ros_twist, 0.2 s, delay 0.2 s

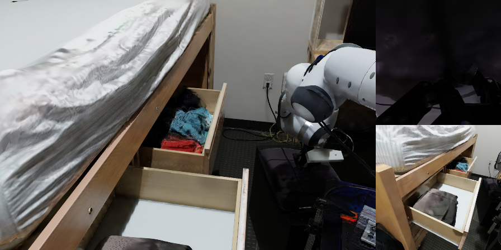R 247 -591 540, 8 -13 -99, 90 43 2, 30. Camera 276 618 1414, 33 -79 -51, -92 -39 0

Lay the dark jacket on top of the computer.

twist: {linear: {x: 0.002, y: 0.003, z: 0.016}, angular: {x: 0.03, y: 0.02, z: 0.02}}
gripper: {position: 0.054}
